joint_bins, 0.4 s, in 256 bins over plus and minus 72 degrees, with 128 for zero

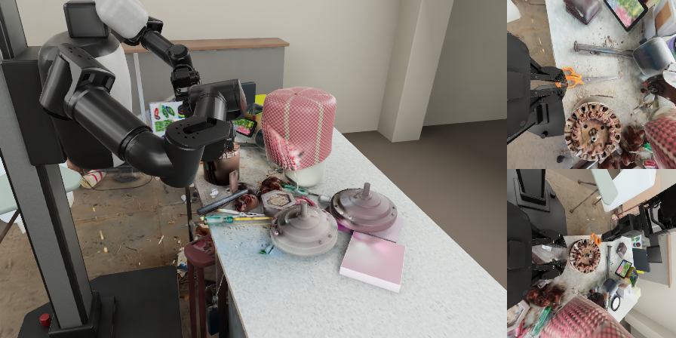R joints -65 -45 67 -127 -63 60 16, 358 41 162, 7 66 -75, 99 -10 0, 28. L joints -108 79 -124 -132 143 34 62, 310 258 97, 17 -2 -99, -10 -99 0, 8. Camera 197 -1088 720, 21 85 -49, 97 -23 2

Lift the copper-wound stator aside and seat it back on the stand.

131 142 133 145 141 109 138 79 128 128 128 128 128 128 128 0
